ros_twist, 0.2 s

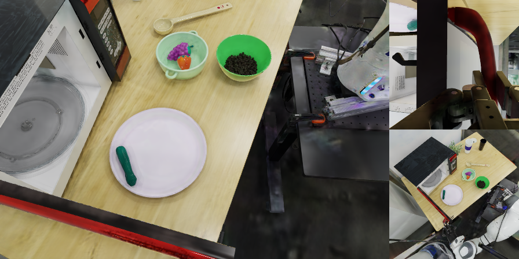R 449 587 153, 84 -39 -38, 42 91 -1, 17. Camera 464 547 637, 4 -45 -89, -100 -8 0

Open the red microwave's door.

twist: {linear: {x: 0.002, y: 0.003, z: -0.003}, angular: {x: -0.02, y: 0.01, z: -0.01}}
gripper: {position: 0.031}
